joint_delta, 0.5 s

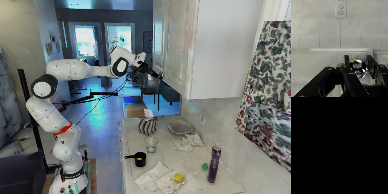R joints -9 -27 17 -119 -10 151 21, 597 95 511, 85 -7 -52, 8 100 0, 34. Camera 173 -894 769, 29 89 -35, 95 -31 0

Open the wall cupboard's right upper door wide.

R682352331374620497269466
